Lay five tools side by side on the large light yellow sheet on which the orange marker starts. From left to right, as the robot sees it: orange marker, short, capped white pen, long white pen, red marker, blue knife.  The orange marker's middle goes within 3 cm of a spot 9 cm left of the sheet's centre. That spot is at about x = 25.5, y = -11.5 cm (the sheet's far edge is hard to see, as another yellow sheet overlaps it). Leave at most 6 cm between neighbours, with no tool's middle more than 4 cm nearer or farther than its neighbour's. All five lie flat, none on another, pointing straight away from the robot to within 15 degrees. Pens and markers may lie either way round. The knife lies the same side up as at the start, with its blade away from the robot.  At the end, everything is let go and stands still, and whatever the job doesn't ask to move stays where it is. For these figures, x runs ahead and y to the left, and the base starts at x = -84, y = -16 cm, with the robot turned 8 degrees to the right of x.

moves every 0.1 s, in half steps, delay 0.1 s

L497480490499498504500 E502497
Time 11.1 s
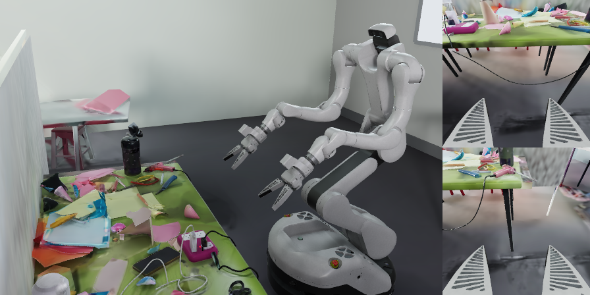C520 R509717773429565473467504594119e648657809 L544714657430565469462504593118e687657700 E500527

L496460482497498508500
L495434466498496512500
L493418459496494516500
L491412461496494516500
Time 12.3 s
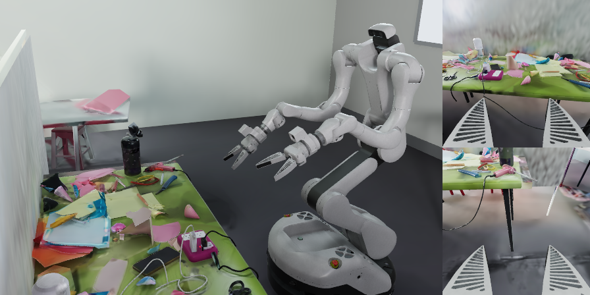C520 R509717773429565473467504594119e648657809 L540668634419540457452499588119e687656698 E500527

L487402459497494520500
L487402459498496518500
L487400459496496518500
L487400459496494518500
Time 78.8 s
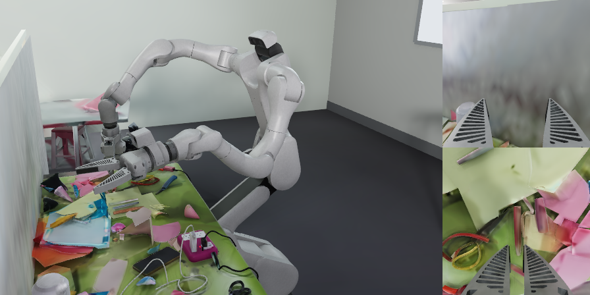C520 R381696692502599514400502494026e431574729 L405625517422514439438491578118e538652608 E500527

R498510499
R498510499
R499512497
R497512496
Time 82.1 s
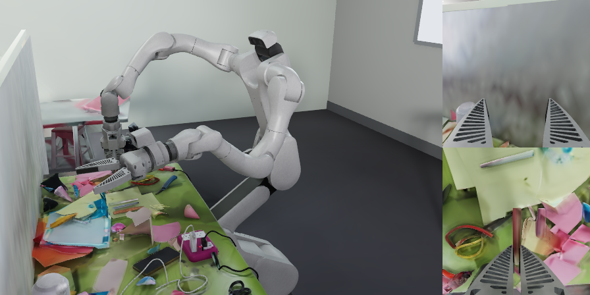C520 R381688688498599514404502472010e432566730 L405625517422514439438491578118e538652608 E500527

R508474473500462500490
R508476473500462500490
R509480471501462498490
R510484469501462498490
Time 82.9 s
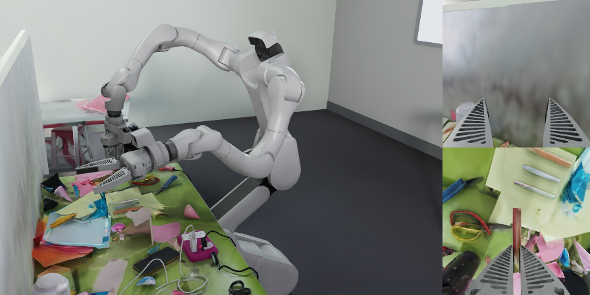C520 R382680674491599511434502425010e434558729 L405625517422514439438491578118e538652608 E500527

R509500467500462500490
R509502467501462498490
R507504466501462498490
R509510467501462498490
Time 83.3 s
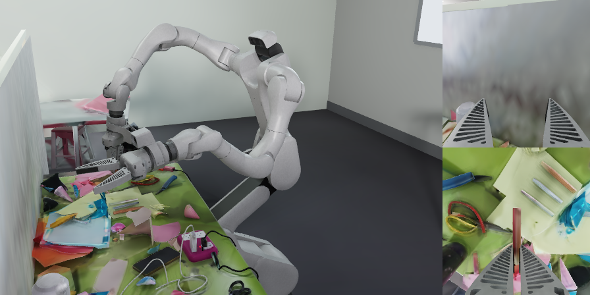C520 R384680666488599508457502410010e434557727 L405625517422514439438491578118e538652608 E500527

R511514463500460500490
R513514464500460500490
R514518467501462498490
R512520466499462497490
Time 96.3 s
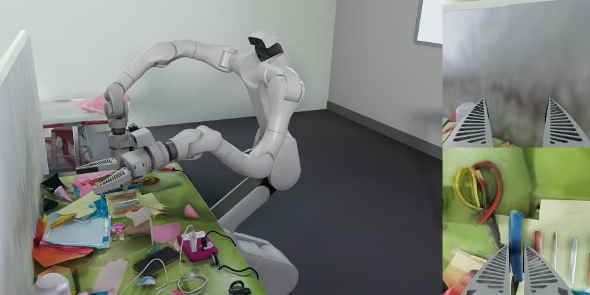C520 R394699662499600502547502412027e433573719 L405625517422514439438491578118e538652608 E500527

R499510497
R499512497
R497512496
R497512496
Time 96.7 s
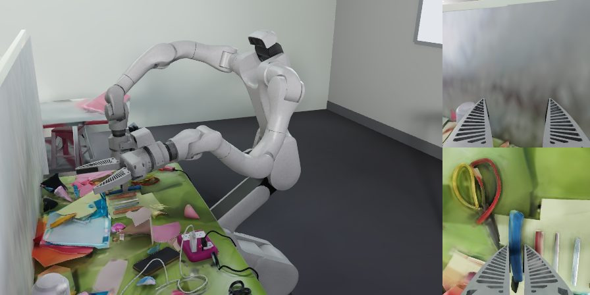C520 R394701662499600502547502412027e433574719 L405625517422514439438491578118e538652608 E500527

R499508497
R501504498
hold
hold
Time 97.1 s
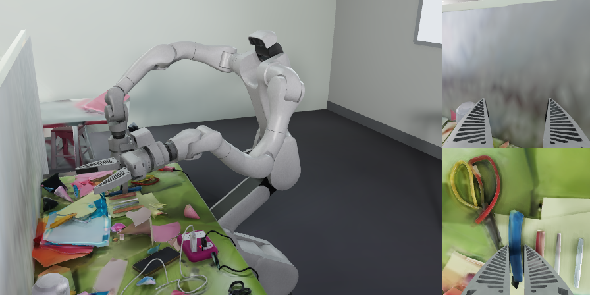C520 R393702662498600502547502412027e433575718 L405625517422514439438491578118e538652608 E500527

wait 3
R501500498500498500515
R501498498500498500515
R501472498500500500514
R498444499
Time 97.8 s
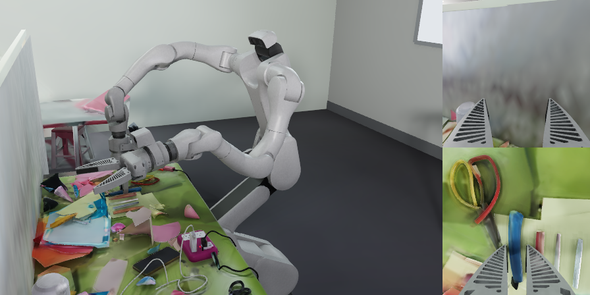C520 R394702662499600502548502412038e433574719 L405625517422514439438491578118e538652608 E500527

R500412509
R508392517
R519398544
R529412569
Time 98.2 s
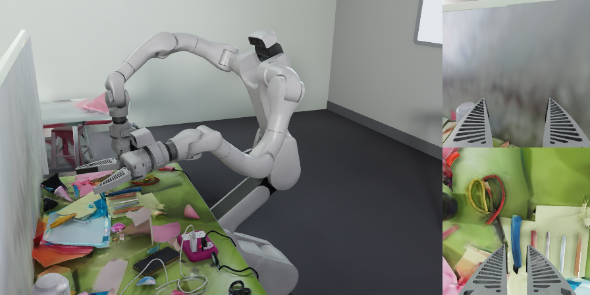C520 R396686665499600502548502412040e434561724 L405625517422514439438491578118e538652608 E500527

R526426566
R521438554
R508464530e508476544
R497484507e500500520
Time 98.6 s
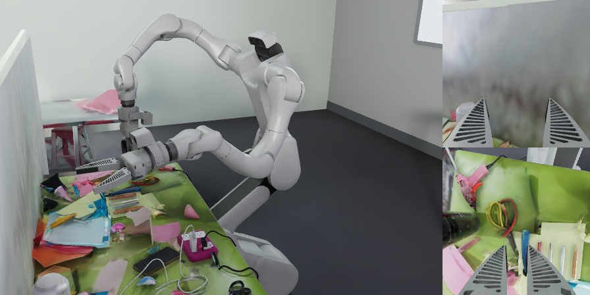C520 R402674677499600502548502412040e437546736 L405625517422514439438491578118e538652608 E500527

R497496496
hold
hold
hold
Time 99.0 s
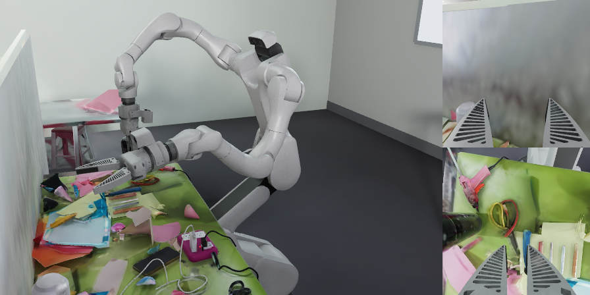C520 R402672678499600502547502412040e437546738 L405625517422514439438491578118e538652608 E500527

hold
hold
hold
hold
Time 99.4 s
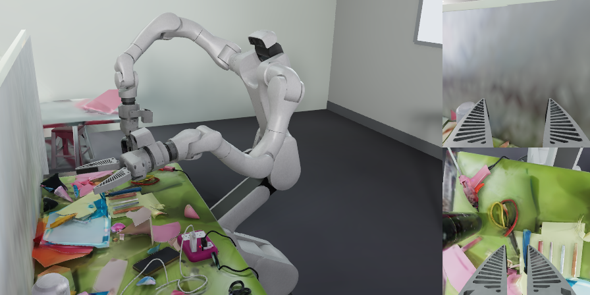C520 R402672677498600502547502412040e437546738 L405625517422514439438491578118e538652608 E500527

hold
hold
hold
hold
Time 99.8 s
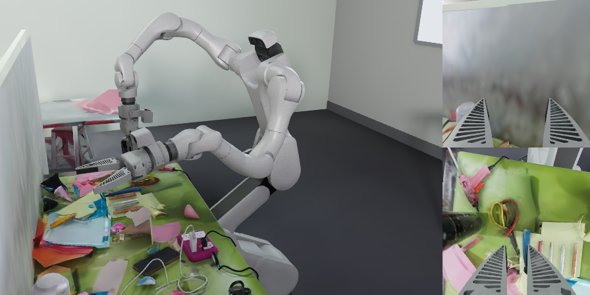C520 R402672677498600502547502412040e437546738 L405625517422514439438491578118e538652608 E500527

hold
hold
hold
hold
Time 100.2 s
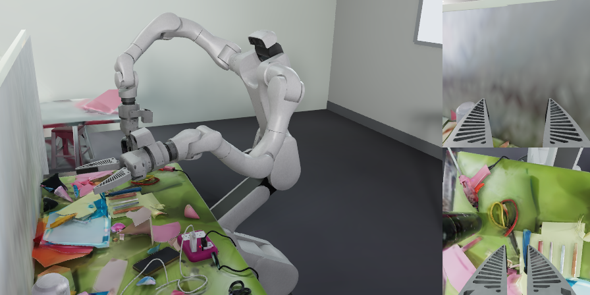C520 R402672677498600502547502412040e437546738 L405625517422514439438491578118e538652608 E500527

done
